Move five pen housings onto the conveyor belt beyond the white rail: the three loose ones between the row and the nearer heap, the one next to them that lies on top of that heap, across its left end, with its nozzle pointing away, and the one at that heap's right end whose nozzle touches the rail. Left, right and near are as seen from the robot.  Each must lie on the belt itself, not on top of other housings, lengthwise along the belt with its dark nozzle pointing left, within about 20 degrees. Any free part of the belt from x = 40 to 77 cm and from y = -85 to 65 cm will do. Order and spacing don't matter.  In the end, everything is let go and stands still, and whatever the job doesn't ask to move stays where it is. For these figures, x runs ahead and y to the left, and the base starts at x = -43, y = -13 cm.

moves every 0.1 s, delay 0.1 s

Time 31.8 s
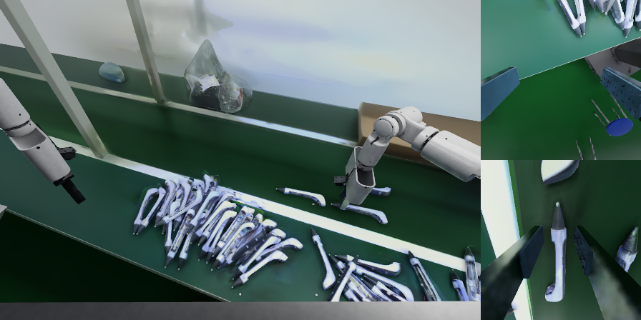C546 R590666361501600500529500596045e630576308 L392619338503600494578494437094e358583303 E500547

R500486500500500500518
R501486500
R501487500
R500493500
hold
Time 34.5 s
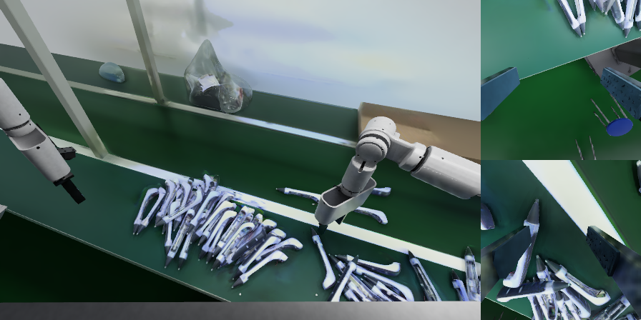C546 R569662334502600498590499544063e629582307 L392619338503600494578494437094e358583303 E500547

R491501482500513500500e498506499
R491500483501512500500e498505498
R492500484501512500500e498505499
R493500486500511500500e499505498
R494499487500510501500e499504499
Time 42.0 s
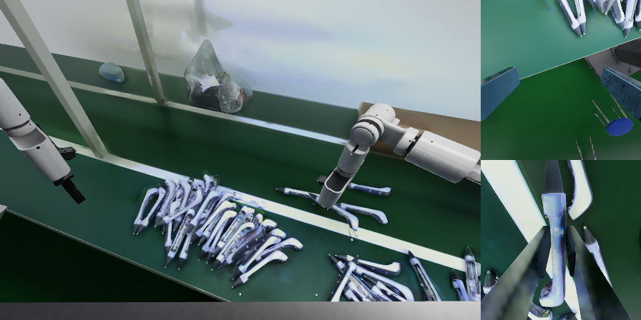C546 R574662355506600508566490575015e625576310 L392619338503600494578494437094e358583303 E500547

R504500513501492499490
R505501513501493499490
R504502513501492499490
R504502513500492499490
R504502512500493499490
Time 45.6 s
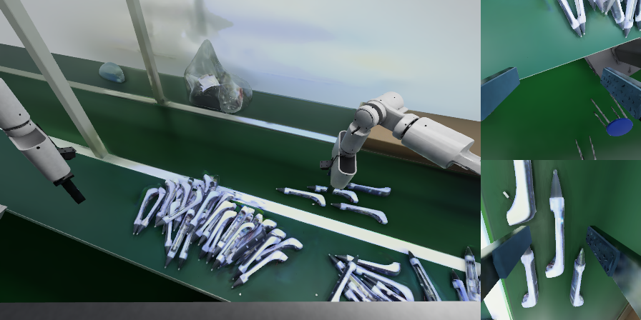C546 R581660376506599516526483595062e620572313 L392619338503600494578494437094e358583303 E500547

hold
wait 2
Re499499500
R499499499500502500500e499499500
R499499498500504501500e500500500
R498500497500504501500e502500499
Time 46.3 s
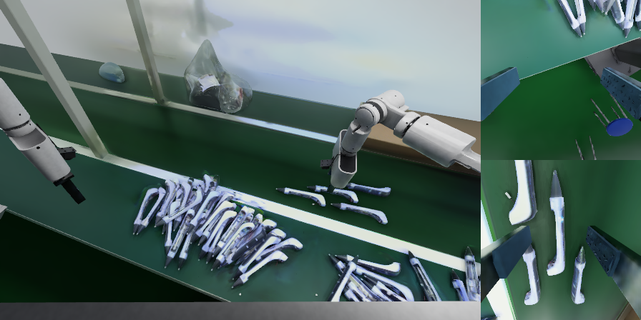C546 R581659376506599516528484594062e620572313 L392619338503600494578494437094e358583303 E500547

R497500496500506501500e502500499
R496500495500507502500e504500499
R496500493500508503500e506500498
R496501492501510503500e507500498
R496501491501510503500e506500498
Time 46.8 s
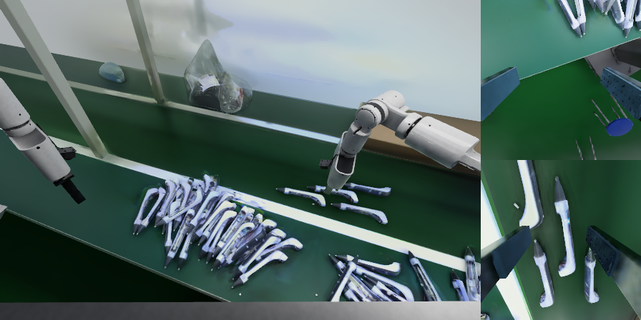C546 R579659373504599515542484589062e622572313 L392619338503600494578494437094e358583303 E500547

R495501490500511503500e506501498
R495501489499513503500e505501498
R494501487499513503500e506500498
R494501485500514504500e508500497
R494501484499514504500e509500496
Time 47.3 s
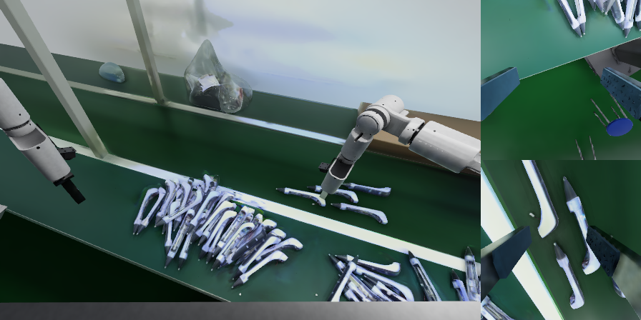C546 R576659367501599515564488576062e625572311 L392619338503600494578494437094e358583303 E500547

R494501483498515504500e508500497
R494502481498516504500e509500496
R495502479498516504500e510501496
R495502477498516504500e510501496
R495502477497517504500e509500496
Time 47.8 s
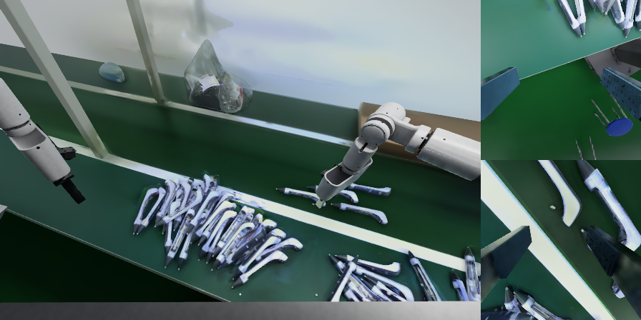C546 R572660357498599512585496552062e630572309 L392619338503600494578494437094e358583303 E500547

R495502476497517503500e508500496
R496502474497517503500e509500496
R497502472496517503500e510500495
R497502472495517503500e509500495
R497502472495517503500e509500495
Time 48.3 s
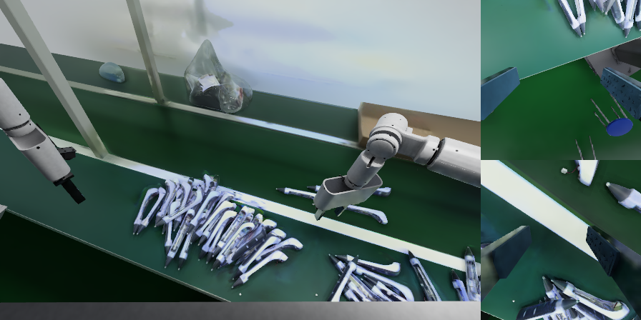C546 R569661341494600505598505517062e636572307 L392619338503600494578494437094e358583303 E500547

R498502471496517502500e509500495
R499501470495517502500e509499495
R499501470495516502500e509499495
R499501470495516501500e508500495
R500500470494515501500e507500495
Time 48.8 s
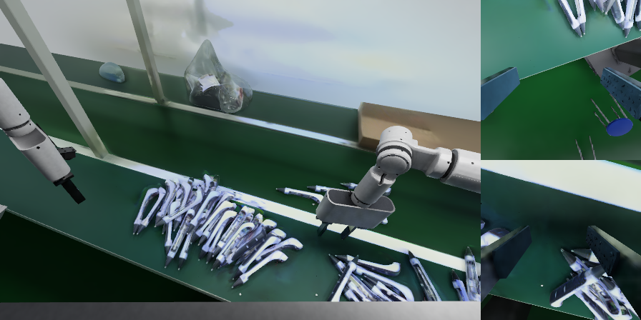C546 R568662325491600499598509482062e640572304 L392619338503600494578494437094e358583303 E500547

R501500471494515501500e508499495
R501500472495514500500e507499495
R501499473495513500500e506500496
R502499474495513500500e506500496
R502499475495512499500e506499496
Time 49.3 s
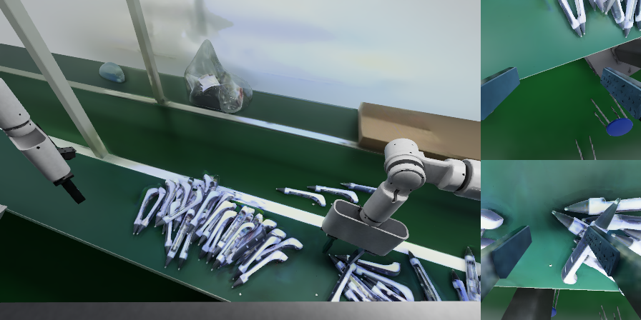C546 R569662312489599492590506457063e643572302 L392619338503600494578494437094e358583303 E500547

R502499477495511499500e505499497
R502499479496509500500e505499496
R502499481497508500500e505500496
R502499484497508499500e503500497
R502499487497506499500e502500498
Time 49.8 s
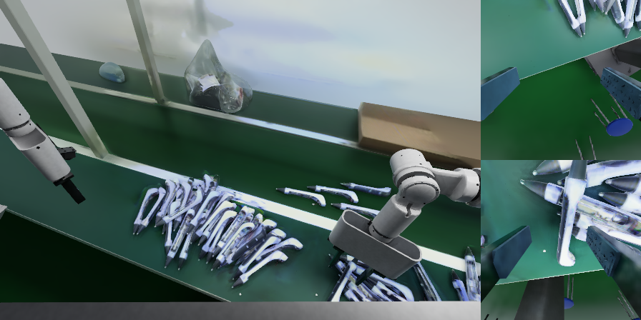C546 R570661300488598487580501440063e646572300 L392619338503600494578494437094e358583303 E500547

R501499490498504499500e502499499
R501499492498504500500e502499499
R501499495e502500499
Re500500500
hold
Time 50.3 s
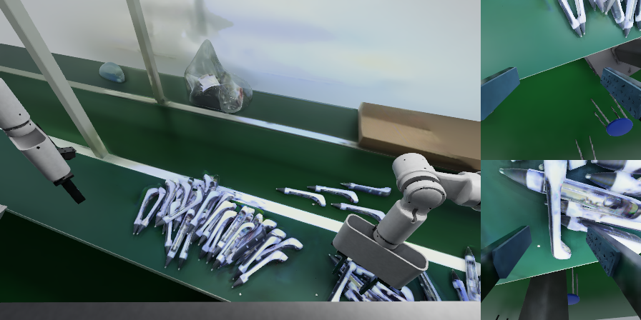C546 R571661296488598484576499435063e647572299 L392619338503600494578494437094e358583303 E500547

hold
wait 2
R495501497500500500473
R491503493500499499473
R489503491500498500484
R489503491500499500495
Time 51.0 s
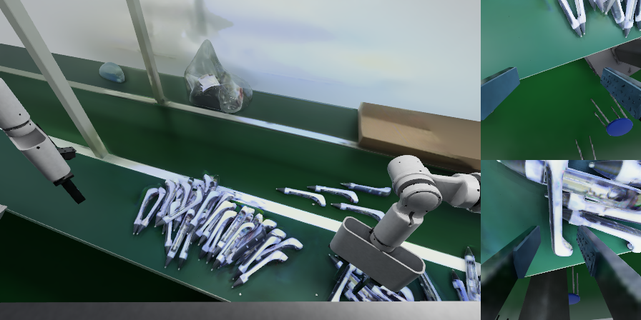C546 R568661294488598484576498435040e645573301 L392619338503600494578494437094e358583303 E500547

R490503492e488495509
R492506494e490494508
R494509497501498500500
R497508497
R499507499
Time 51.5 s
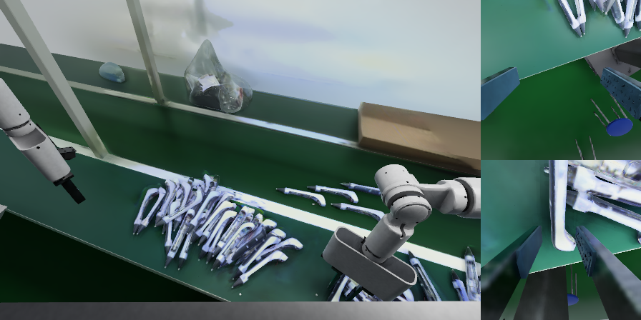C546 R564664290489598484577498437037e640573304 L392619338503600494578494437094e358583303 E500547

R500507500
R500507500e498496503
R500508500e497495503
R500507500
R500507500
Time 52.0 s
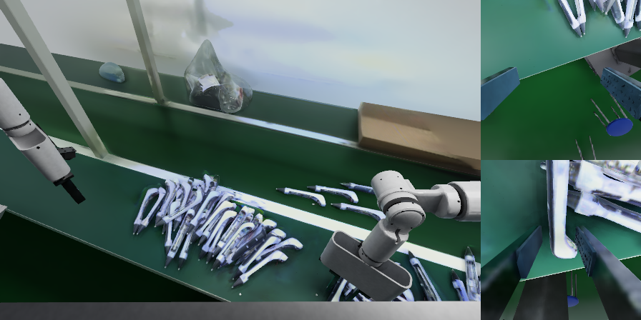C546 R564669290489598484577498436037e639574304 L392619338503600494578494437094e358583303 E500547

R500507500
R500507500
R500507500e497497503
R500504500500500500463e497495503
R500501500500500500463
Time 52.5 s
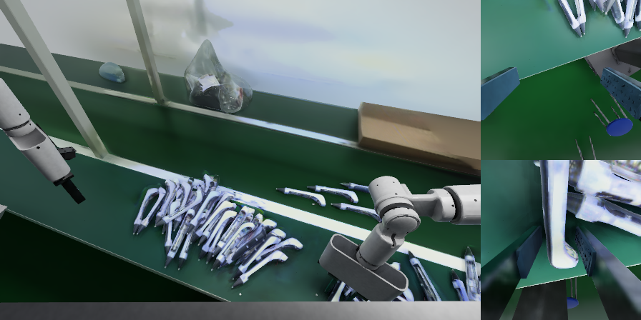C546 R564672290489598484577498437026e639574304 L392619338503600494578494437094e358583303 E500547

R500500500500500500475
R500500500500500500482
R500500500500500500482
R500500500500500500482
R500494500
R500488500
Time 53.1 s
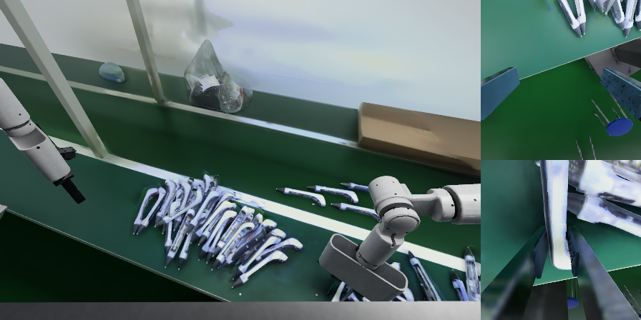C546 R564672290489598484577498437019e639574305 L392619338503600494578494437094e358583303 E500547

R500486501
R500486500
R500486500
R500486500e498482504
R500486501e498480505
